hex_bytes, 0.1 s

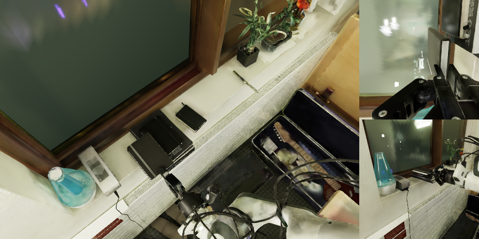R -58 863 250, -64 1 77, 1 100 0, 14. Camera 944, 0 89 46, 100 0 0

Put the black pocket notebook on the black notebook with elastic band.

8A080980980A8057FEFFF
